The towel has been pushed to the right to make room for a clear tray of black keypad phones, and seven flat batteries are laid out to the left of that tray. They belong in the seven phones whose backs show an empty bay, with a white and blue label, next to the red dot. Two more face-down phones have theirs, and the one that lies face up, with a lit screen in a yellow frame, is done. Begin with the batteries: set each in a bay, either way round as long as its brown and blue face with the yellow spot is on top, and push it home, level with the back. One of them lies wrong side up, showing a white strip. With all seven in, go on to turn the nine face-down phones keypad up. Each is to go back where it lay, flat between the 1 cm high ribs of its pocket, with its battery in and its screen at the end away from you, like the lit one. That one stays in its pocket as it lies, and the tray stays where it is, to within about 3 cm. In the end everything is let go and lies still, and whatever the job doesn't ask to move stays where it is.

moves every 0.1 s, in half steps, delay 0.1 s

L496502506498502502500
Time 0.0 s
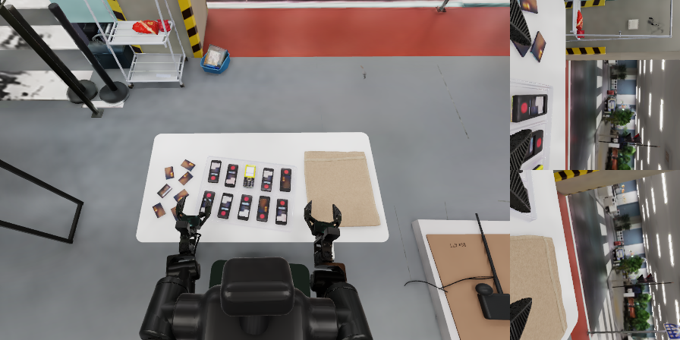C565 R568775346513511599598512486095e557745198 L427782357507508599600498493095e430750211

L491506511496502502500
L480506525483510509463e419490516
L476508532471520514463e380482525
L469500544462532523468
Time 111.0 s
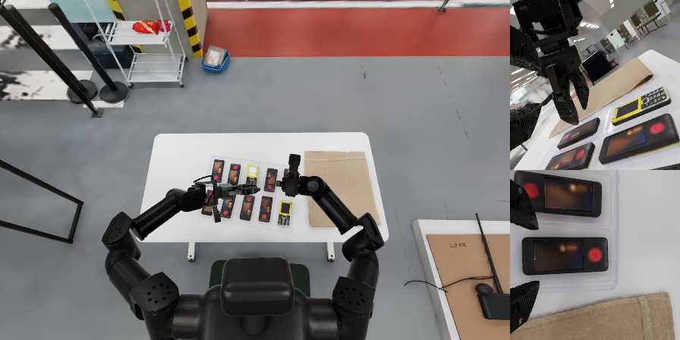C565 R535801369505594534599500485063e582726286 L499768355594526521467579552041e389714283

hold
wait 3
R500512502
R500524502
R500532500
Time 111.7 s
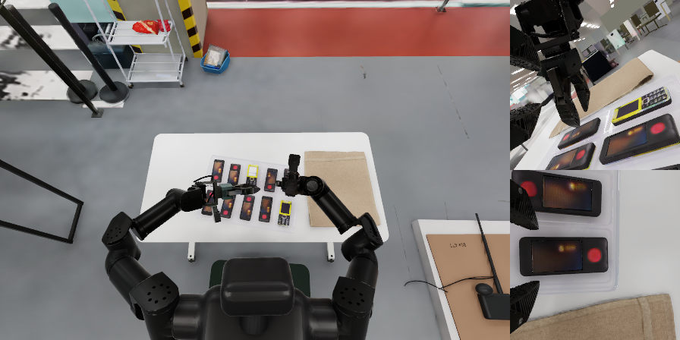C565 R535803370505594535599500485063e581726286 L499768355594526521467579552041e389714283

R500534498
R500526496
R500516496
R500508498
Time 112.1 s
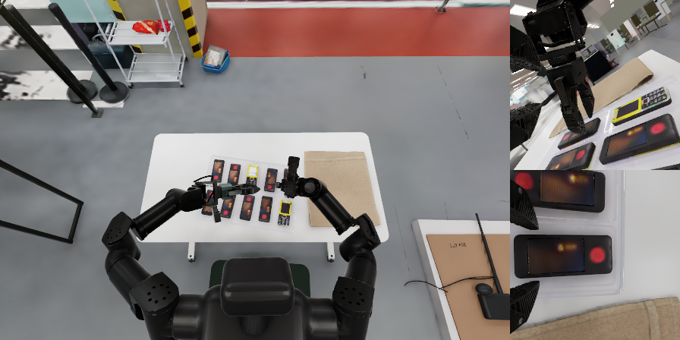C565 R535807370505594534599500485063e580727286 L499768355594526521467579552041e389714283

R500504498
R500502498500498500485
R500500498500498500485
R502500498500500500488
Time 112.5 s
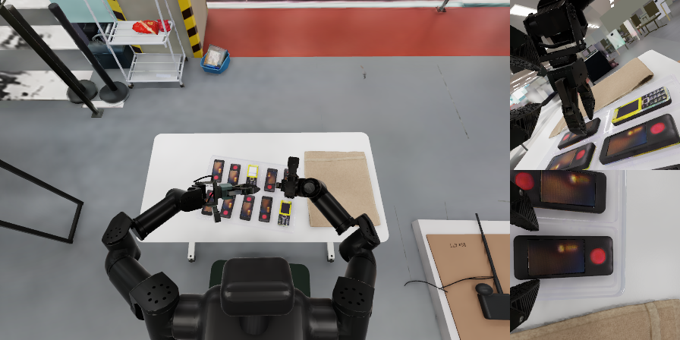C565 R535808370505594534599500486055e580727286 L499768355594526521467579552041e389714283

R502500498500500500494
R500500498500500500494
R500500500500500500494
R500496500500500500504
R500492500
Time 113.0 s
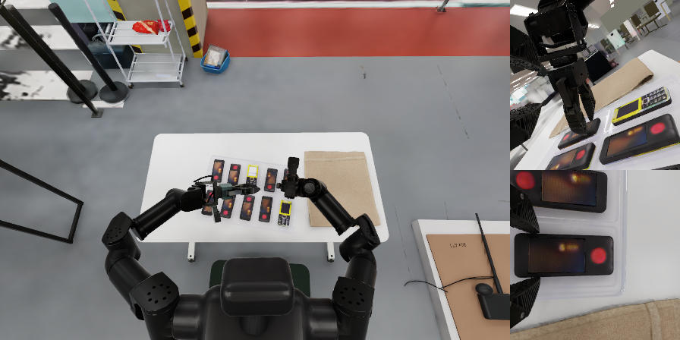C565 R535808370505594534599500486055e580727286 L499768355594526521467579552041e389714283

R500486500
R500480502
R500474502504494500500
R500468504506488498500
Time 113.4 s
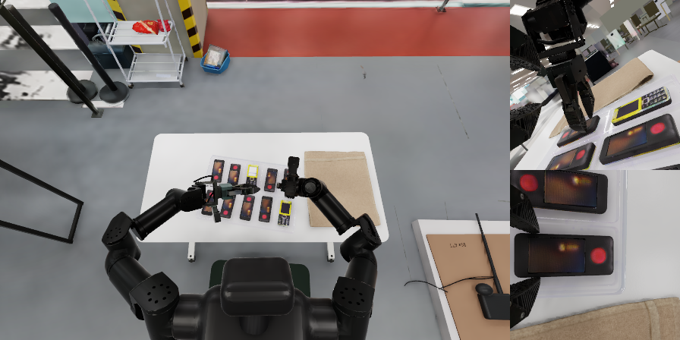C565 R535805369504594535599500488055e582726285 L499768355594526521467579552041e389714283

R500462504512470495500
R498458504519456493500
R500454498525442492500
R498448494529432490500
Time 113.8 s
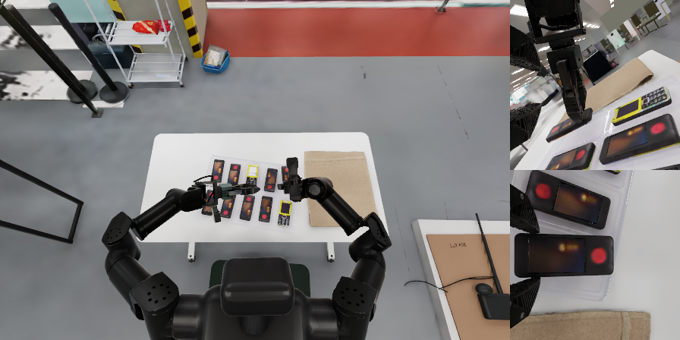C565 R535797369495589546598496518055e591721283 L499768355594526521467579552041e389714283

R499446490531424486500
R495448488533418486500
R497454484533416486500
R497460482533416486500
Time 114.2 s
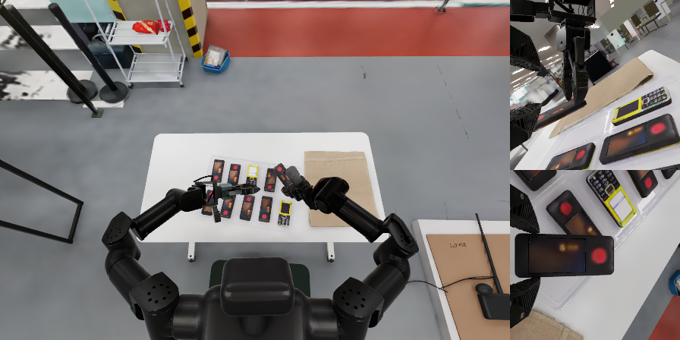C565 R535786368471577557571477566055e605711276 L499768355594526521467579552041e389714283

R498470478531420486500e554460450
R500478478529422486500e539472455
R501484480527432490500 L514504503
R509490487525440490500 L526508506
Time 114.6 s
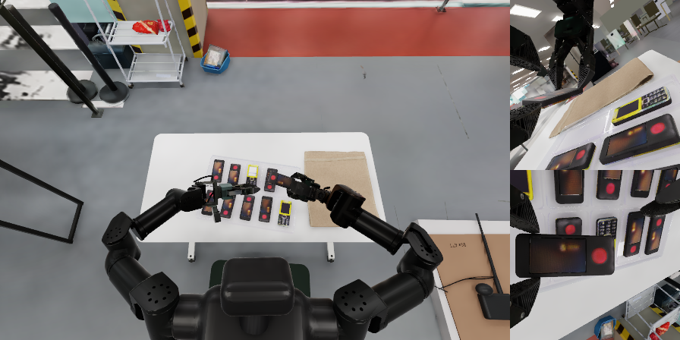C565 R533780364445567550522454586055e614704268 L500768356594526521467579552041e390715284

R510492495519452491500 L555516510
R510494501515464493500 L575524514
R506496504508482497500 L589526511
R502498504 L587526512
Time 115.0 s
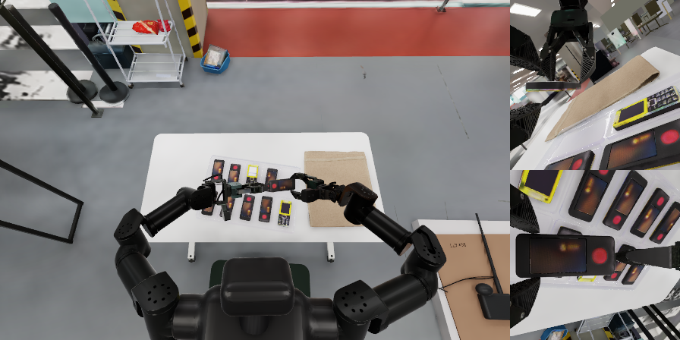C565 R534779363436565541496445583055e615703267 L513772359594526521467579552041e398719288

L566520509
L546514505
L522510506500500502465
L508504501500500502465
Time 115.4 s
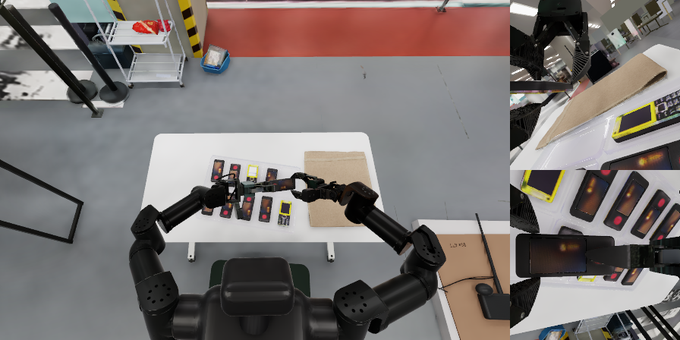C565 R534779363436565541496445583055e615703268 L523775360594526521467579552032e406722292

L500502500500500500475
L500502498498500500492
L500502496498502500494
L500504496500502500494
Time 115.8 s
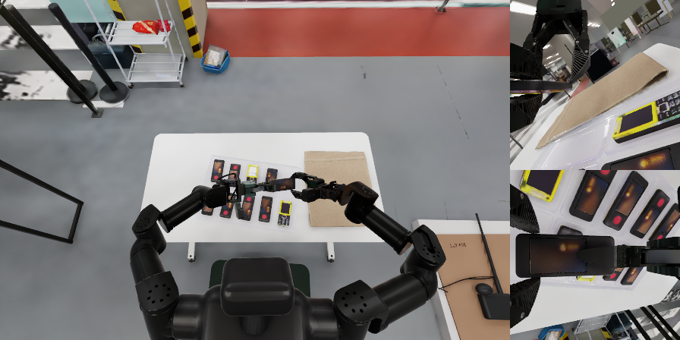C565 R534778363436565540496445583055e615703268 L523775360594526521467579552013e407722292

R500500500500500500534 L502502498500500500494
R502500500500500498534 L502502498
R502500500500502500527 L502500498486498497490
R500500498500500500512 L502500498472494494490
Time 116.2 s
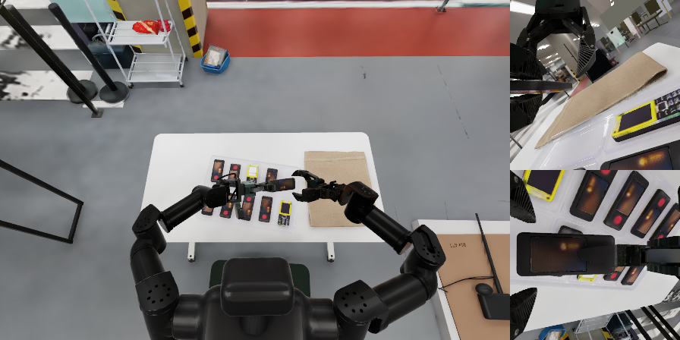C565 R534778364436565541496444583086e615703268 L523775359594526520467581548013e407723292

L500498506443482488490
L498496506415474482490
L498500506401472477490
L498502506395470476490
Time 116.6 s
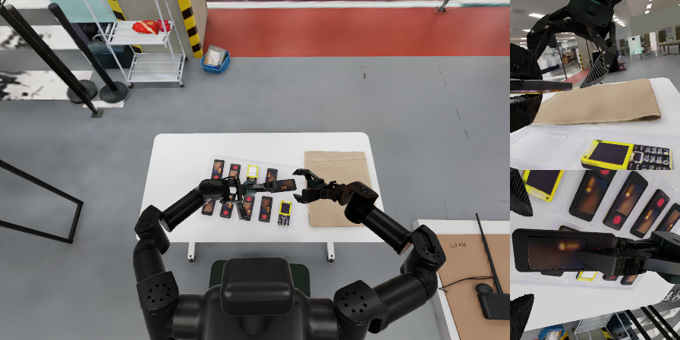C565 R534778364436565541496444583088e615702268 L523774360595526520475596490013e409725292

L498504504391468476490
L498504500393470476490
L500506496435482485490e495510488
L502500494435484485490e487506487
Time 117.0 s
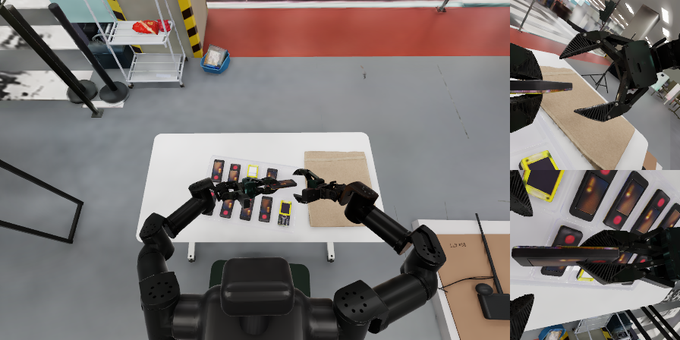C565 R534778364436565541496444583088e615702268 L523775360594526521497570428013e411730288

L498500498405476481490
L498498496393470476490
L501498492392470474490
L500492494394470474490
